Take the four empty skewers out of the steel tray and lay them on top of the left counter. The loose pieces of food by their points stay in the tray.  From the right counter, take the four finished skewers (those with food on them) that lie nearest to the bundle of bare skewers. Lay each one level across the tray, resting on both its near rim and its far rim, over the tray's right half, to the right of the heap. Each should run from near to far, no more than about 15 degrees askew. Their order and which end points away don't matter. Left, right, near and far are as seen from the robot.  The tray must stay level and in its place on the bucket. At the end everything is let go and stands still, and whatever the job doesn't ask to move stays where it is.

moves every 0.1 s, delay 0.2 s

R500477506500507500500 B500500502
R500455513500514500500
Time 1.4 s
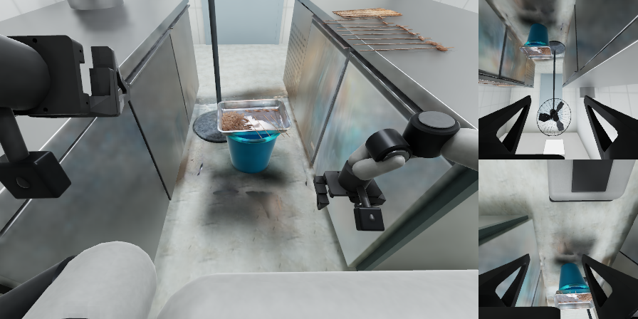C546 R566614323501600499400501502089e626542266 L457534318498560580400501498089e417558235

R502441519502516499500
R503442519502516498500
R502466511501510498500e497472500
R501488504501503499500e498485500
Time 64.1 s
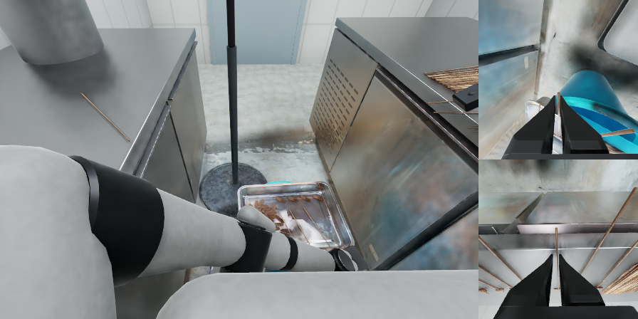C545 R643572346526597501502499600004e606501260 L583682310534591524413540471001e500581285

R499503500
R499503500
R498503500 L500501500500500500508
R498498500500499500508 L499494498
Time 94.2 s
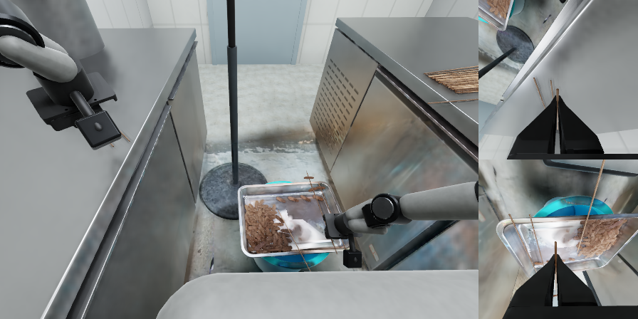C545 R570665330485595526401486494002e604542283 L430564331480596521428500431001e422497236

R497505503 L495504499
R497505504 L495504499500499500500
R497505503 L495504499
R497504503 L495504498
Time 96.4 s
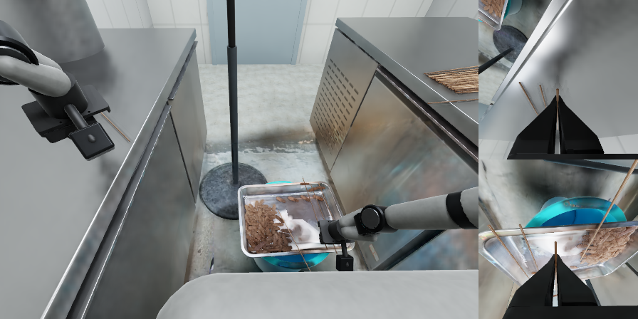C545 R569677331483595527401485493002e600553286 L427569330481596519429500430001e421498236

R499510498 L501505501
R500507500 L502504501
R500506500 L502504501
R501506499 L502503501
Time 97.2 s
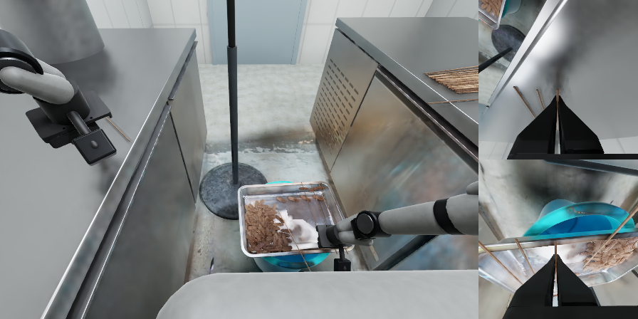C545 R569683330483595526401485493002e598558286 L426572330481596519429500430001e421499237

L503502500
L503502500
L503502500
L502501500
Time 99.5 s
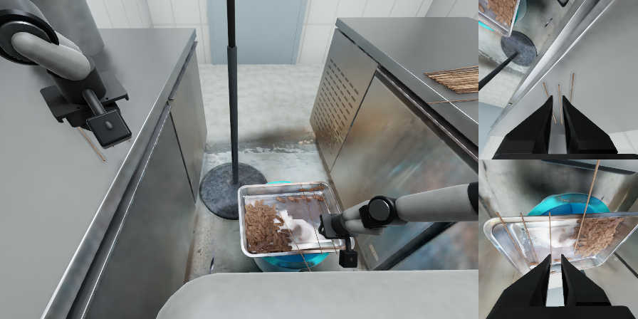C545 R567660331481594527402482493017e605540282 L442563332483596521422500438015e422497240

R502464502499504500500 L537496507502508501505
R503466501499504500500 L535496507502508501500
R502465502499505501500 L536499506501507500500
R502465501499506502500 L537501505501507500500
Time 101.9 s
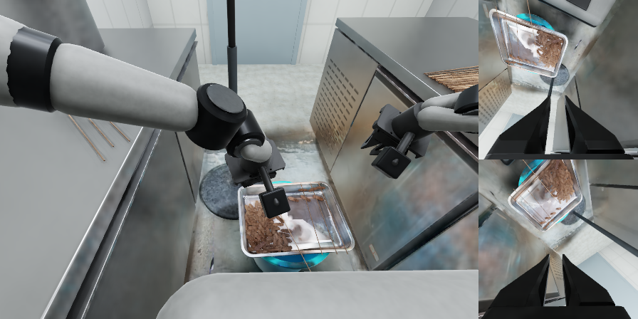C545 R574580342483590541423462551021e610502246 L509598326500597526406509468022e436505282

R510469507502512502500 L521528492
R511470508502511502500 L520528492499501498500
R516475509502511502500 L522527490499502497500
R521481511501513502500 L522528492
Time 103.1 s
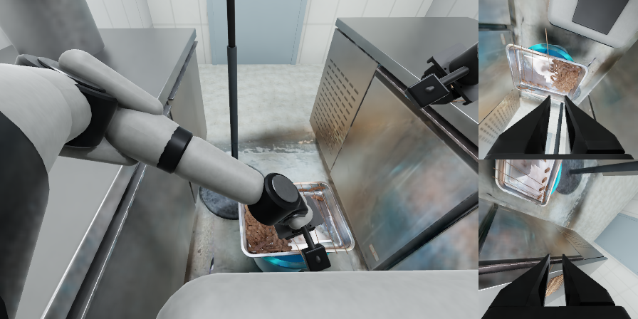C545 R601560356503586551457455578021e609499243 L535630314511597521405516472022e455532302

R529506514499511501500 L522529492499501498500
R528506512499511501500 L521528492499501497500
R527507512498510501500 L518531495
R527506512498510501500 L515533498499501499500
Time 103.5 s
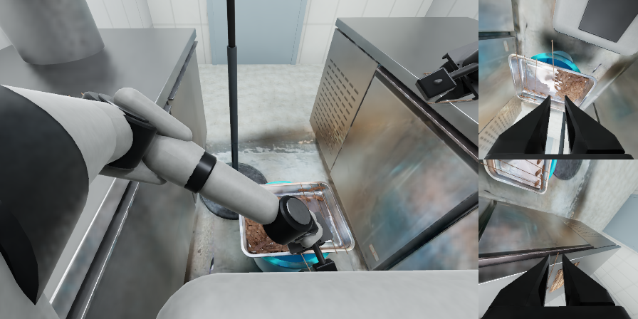C545 R614561362510586551470454584021e610500248 L543641310514597519406519473022e462544304

R526505512499510501500 L513531500
R514506507499506501500 L509519498
R510505506499504501500 L507516498
R510504506499504501500 L505516503
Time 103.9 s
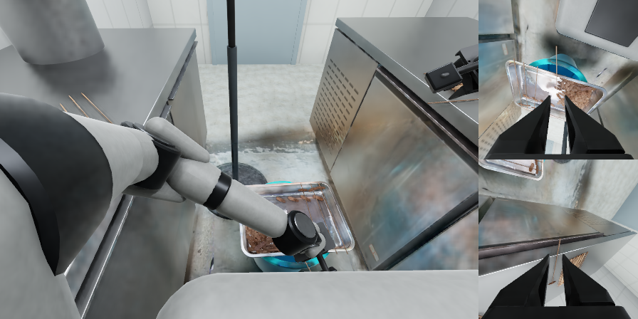C545 R625563366517586549481455587021e610502254 L547652310515597518406519472022e467553304

R512503506499505501500 L503518503
R509505504499504501500 L503515501
R506504504499503501500 L503511501
R504503503499503501500 L503509501
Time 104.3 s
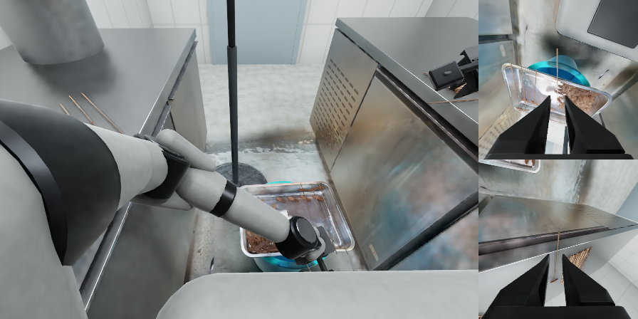C545 R630563368519586548485455588021e610503257 L548658310515597519406519473022e469557303

R503502503 L502508501
R502503502499502501500 L502507501
R502503501 L501507501
R501503501 L501507502
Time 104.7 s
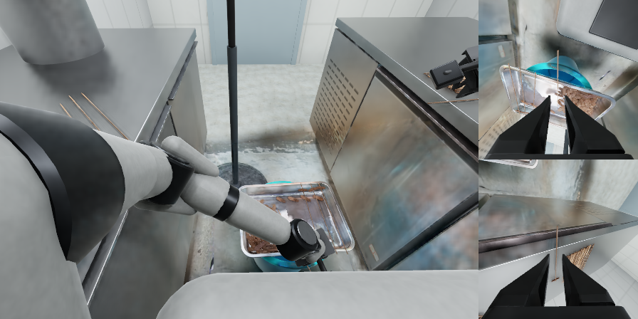C545 R633564370521586547488455588021e609503259 L549660311515597518406520473022e470559302

R502502502499502501500 L501507501
R501502501 L501505501
R498502501 L501503500
R498502500
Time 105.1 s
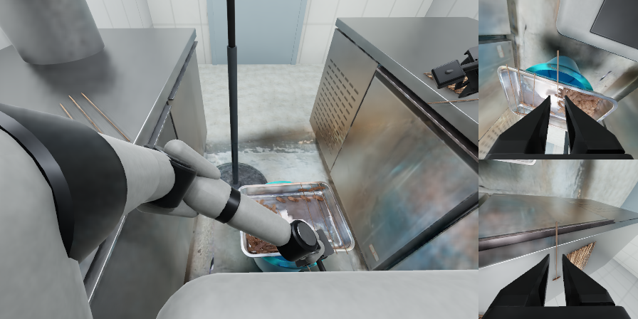C545 R634564370522586546490455589021e609504260 L549662311515597518406520473022e471560302

R498502499 L500502501
R498502499 L499502501
R497502500 L499502502
R498501500
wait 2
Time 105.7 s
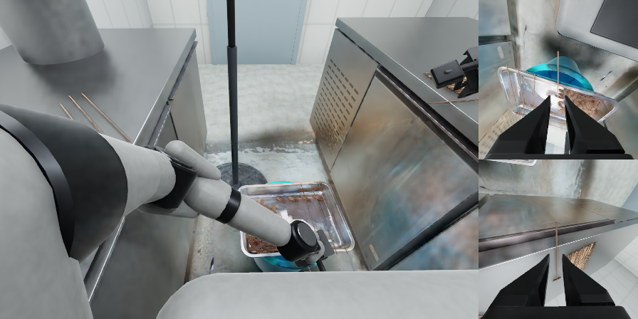C545 R634564370522586546490455589021e609504260 L549662311515597518406520473022e471561302

hold
R500509504 L504514496
R499517508 L508528492500500499500
R497519507 L509528487
R498516507 L509521487
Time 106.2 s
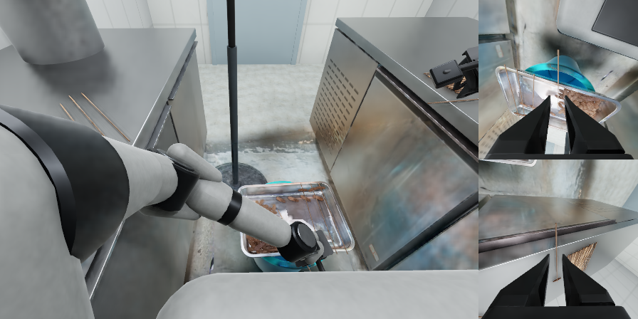C545 R634567371521587545491456589021e609505261 L550668311515597520406520473022e473563301

R501514508 L510518492
R502514508 L507519494
R500514508 L506518494
R500510507 L505514497
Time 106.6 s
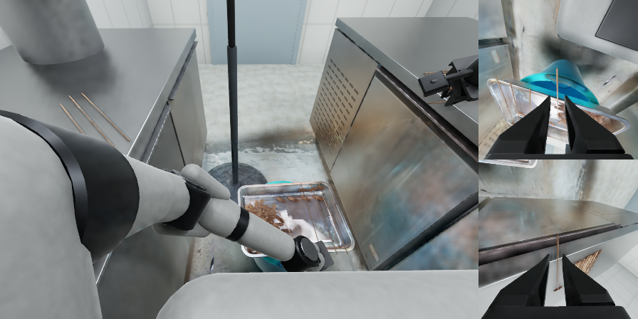C545 R633573374521587544491457590021e609507265 L553676308515597519406520473022e477570297

R501508506 L505511499
R502505504 L504508499
R502503503 L503505499
R502501503501500500495 L503502500500500500495
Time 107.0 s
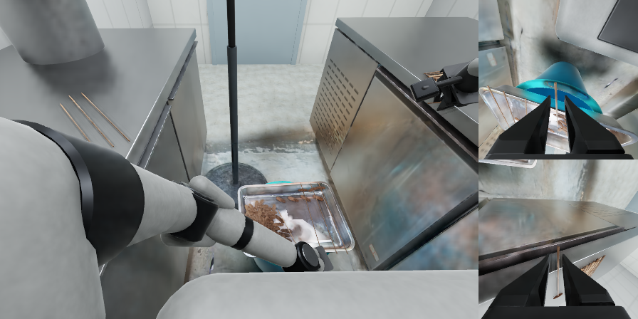C545 R633577375521587544491457590021e609509268 L554681307515597519406520473022e479574295

R502500503501500500495 L502500500500500500495
R501500501501500499495 L501500500500500500495
R500500501501499499495 L501500500500500500495
R499500501501499499495 L501500500500500500495
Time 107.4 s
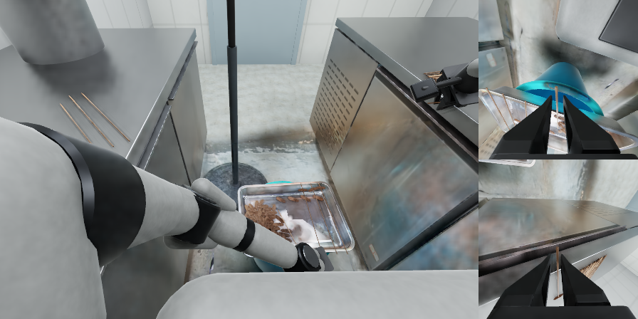C545 R634577376521587544492456590014e609509268 L554681307516597519406520473016e480575295

R499500501501499499495 L501500500500500500495
R500499501501499499495 L501500500500500500495
R499500500500500500495 L501500500500500500495
L501500500500500500495
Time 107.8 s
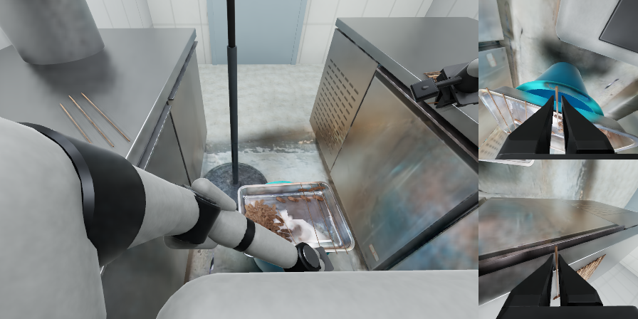C545 R634576376521587545492455589002e609509268 L554681307516597519406520473008e480574295

L500501500500500500495
hold
hold
hold
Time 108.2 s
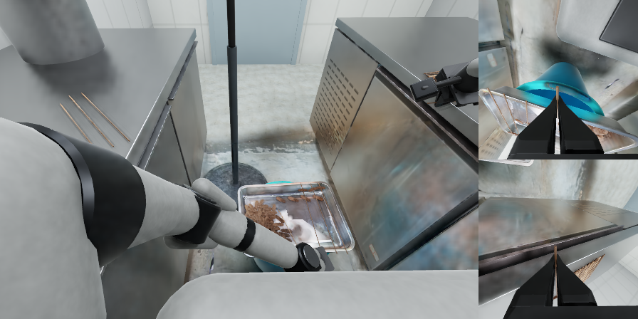C545 R633576377521587546491455589001e609509268 L554681307516597519406520474001e479574295

R500496500 L499494498500500500508
R499491500 L497487497
R498483500 L496477497
R497478500 L490473500
R496473501 L487469499
R496470501 L488465497
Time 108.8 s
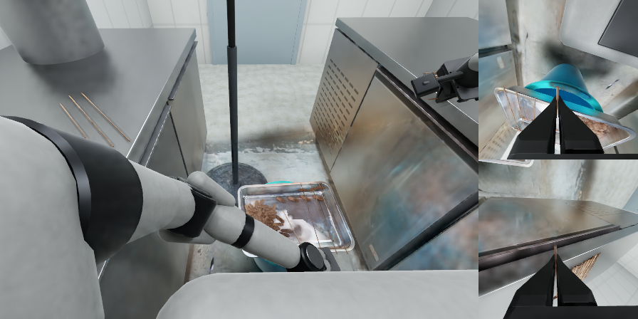C545 R632572377521587545491456589001e608507267 L556673304518597518406522475001e477570298

R497479501 L490478500
R498492500 L492494504
R499502499 L493503504
R499502499 L495503501
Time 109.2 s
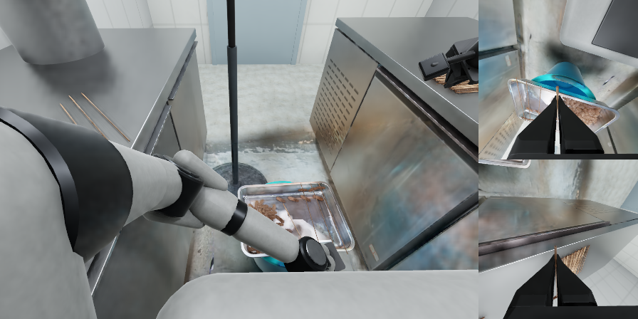C545 R631563377522586546491454589001e608505266 L554663303518597518406522475001e473564301

R499502499 L496502502
R499503499 L496502502
R500503499 L497502502
R500502499 L497502502
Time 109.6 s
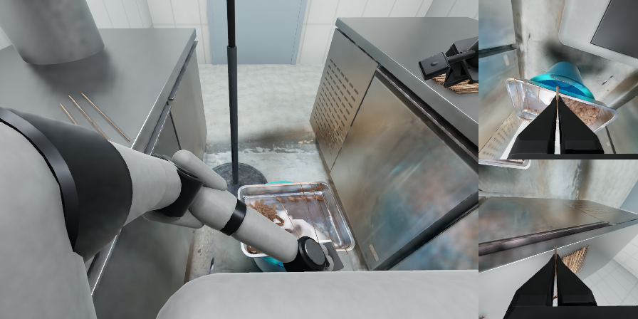C545 R631563377521586546491455589001e608505266 L553663303517597518406521475001e473564301

L498501502
L498501501
hold
hold
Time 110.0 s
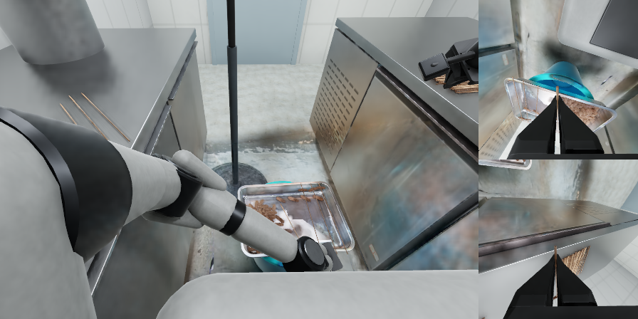C545 R631564377521586546491455589001e608505266 L553663303517597518406521474001e473564301

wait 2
R493500496500495500500 L498490498500500500490
R485500492500491500500 L496478497
R479499488501488499500 L493469498
R477497488502487499500 L489466501
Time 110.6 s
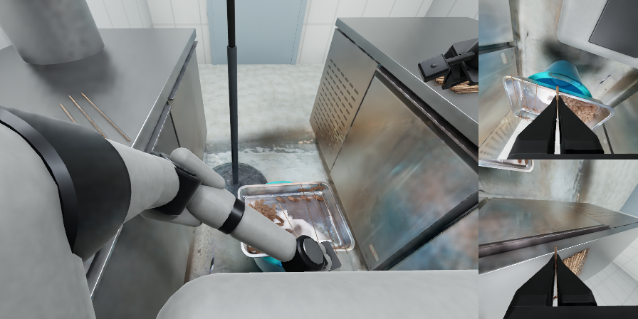C545 R628564375518587545486457589001e608505264 L551660303516597518406520474001e471561302

R479496489502487499500 L487469504501499501499
R480496489501488499500 L485470509
R478498488501487499500 L484470510501499501499
R478498489501487499500 L483472512501499502499
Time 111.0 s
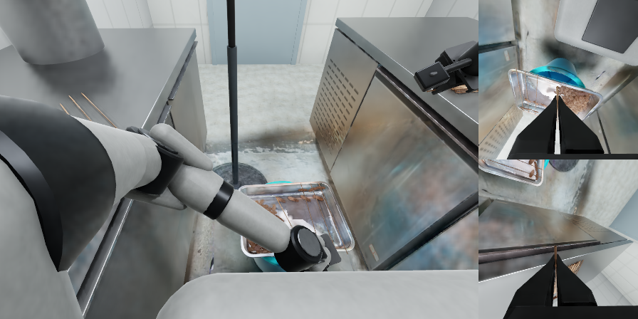C545 R618564370509587548471456585001e609503258 L546648303515597519405519474001e465551303

R479497489502487499500 L483472512501499502499
R478497488502487500500 L482471511501500501499
R479498488501488500500 L483473510501500501499
R479498488501487499500 L482474511501500502499
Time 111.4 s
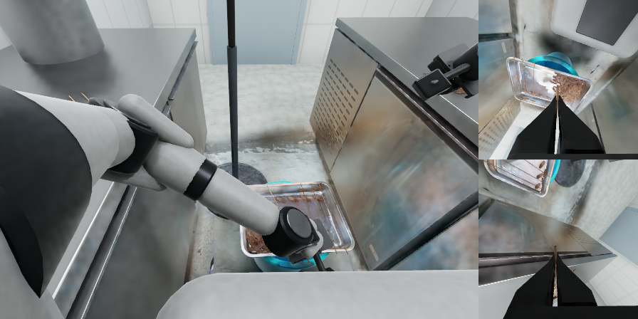C545 R609564364499587549455456578001e610502253 L538637308511597521406517472001e459540303

R477498488502486499500 L482472511501500502499
R478499489501487499500 L483472511
R478499489501488500500 L482473511501500501499
R476498488501487500500 L481472511501499502499
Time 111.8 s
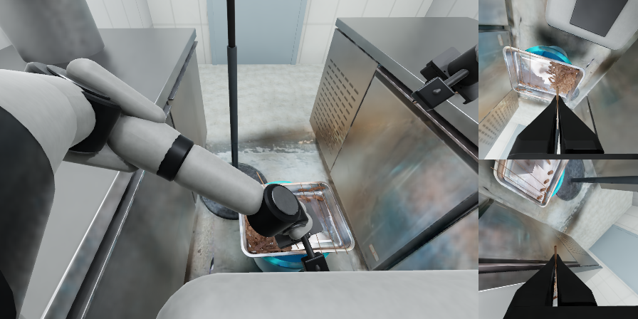C545 R599564359491587548442456568001e610501250 L530627313508597522405514471001e452529300

R477499488501487499500 L483473510
R478500488502487499500 L484472511502500501499
R477501487502487500500 L481472510501500502499
R478502488501487500500 L483473510
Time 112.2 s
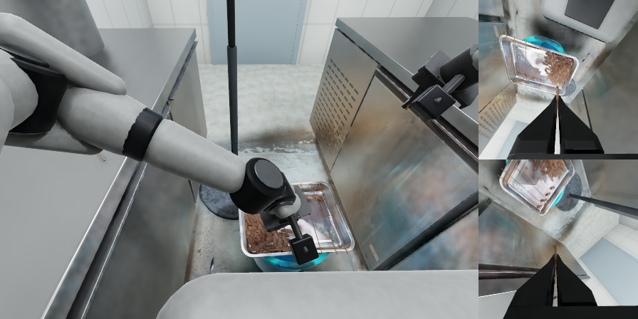C545 R590564354483587546430456557001e610500248 L522616317505597523406512469001e445519295

R478506488501487500500 L483473511502500501499
R476509487501486500500 L482472510501500502499
R477511486500487500500 L483472510501500502499
R479517487501488500500 L483472511502499502499
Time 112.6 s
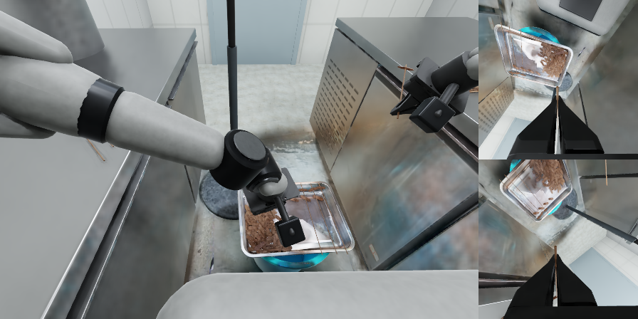C545 R580566348473587542420455541001e610500247 L513604322501597525406509468001e438509286

R478524486501487500500 L482473509
R479527485500488500500 L484473509501500501499
R484529488500490500500 L482473511501500502499
R485532490500490500500 L482473510501500502499
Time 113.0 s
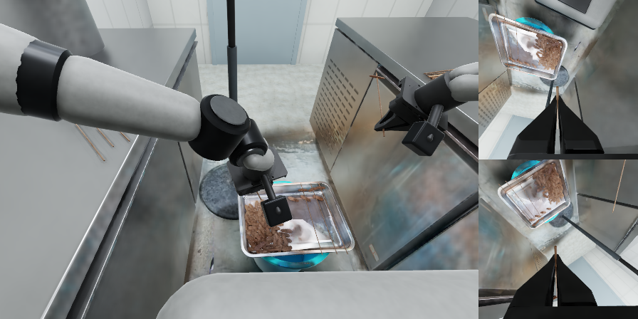C545 R574573343468586539415456529001e610501248 L506595326498597526406507466001e434503279

R487534490500491500500 L482473511e496485478
R486534490501492500500 L480474512502499502499e496486478
R487534491501492500500 L480472513502499502499
R487534491500492501500 L480474510501499502499
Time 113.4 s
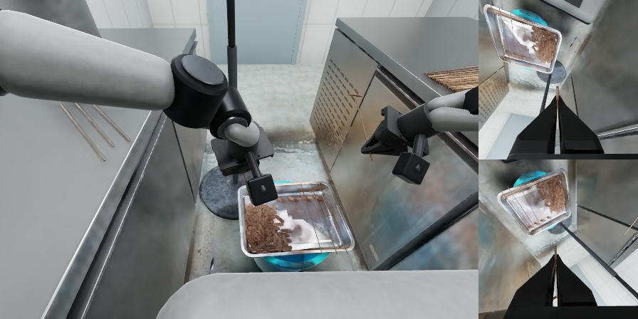C545 R569587338464587534412456517001e611504252 L497584330495596527406505466001e431498270

R487534492500493501500 L477475510502498502499
R487534491501492500500 L475476508501498502499
R486533490501492500500 L475477507501498501499
R487534491501493501500 L472479506501497501499
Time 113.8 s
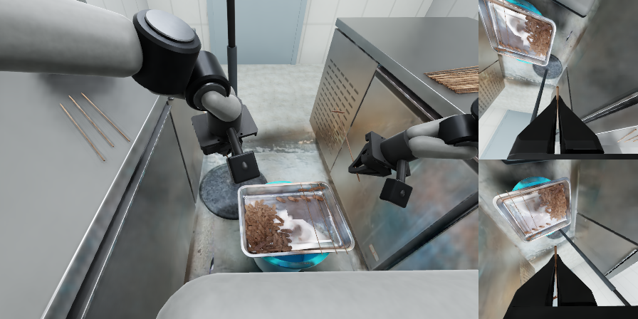C545 R565601334461587530410457508001e611508257 L488574333491596528407502463001e429495262

R487535493501493501500 L470482502501496501499
R489535492500494501500 L471482502501496501499
R493536494500495501500 L469485500501496501499
R495537496501495500500 L467487498500495501499
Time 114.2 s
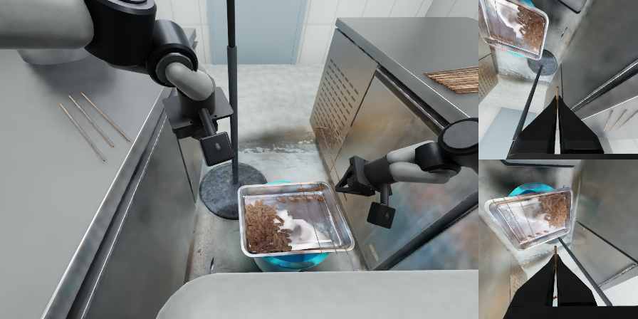C545 R560612330458586527410456501001e611513262 L478568334489595528409501458001e427494255

R495537496501496500500 L467489497500494501499
R494537496500496501500 L468492495500494501499
R496538497500497500500 L467495492500495500499
R496537497500497500500 L466498491500494500499
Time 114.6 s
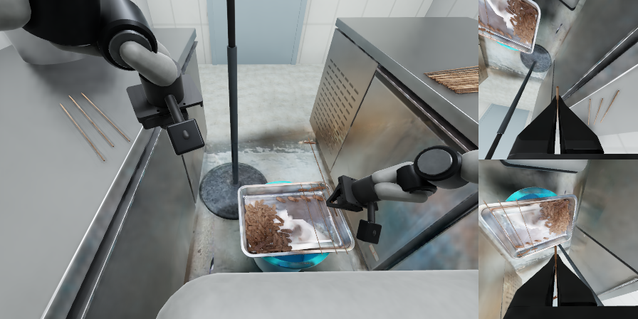C545 R558626329456586525410456496001e611520269 L465563333485595527413500451001e425494246

R496537498 L466500491500493500499
R498539500 L466501489499494500499
R498537500 L466502489499494500499
R497536500 L466502489500494501499
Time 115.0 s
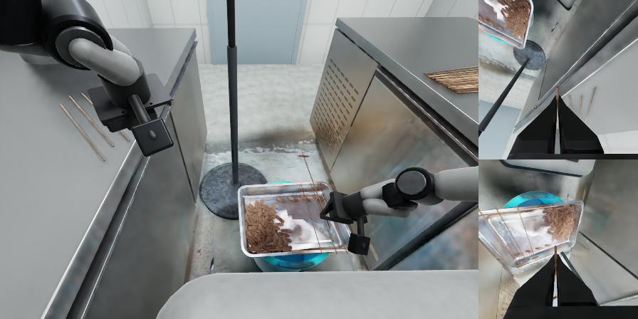C545 R558641328457587523410457495001e609530275 L452563329484596525418501443001e423496237

R497535503 L467503488500494501499
R497533503 L469503488500494500499
R496522501 L479501493500496500499
R497517503 L484501494500498500499
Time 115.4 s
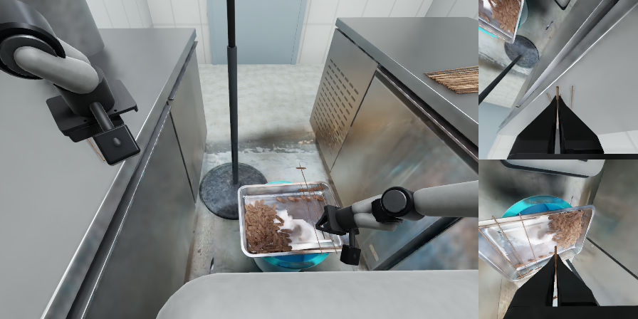C545 R558655327457587523410457495001e607539280 L439564324482596523424501436001e422498230

R499516504 L485502494499498501499
R499516504 L485503494499498501499
R498514501 L486502495500498501499
R498511504 L489502496
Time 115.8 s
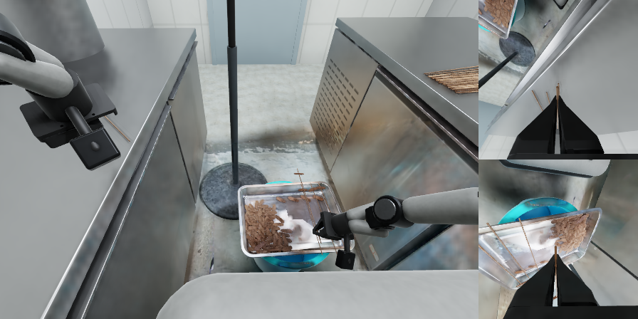C545 R558661327457587523410457495001e605545282 L433564322481596521426500432001e422499227

R499508504 L491501497500499500499
R499506504 L494501498
R499506504 L495501498
R499505504e502509497 L496502498500500500499
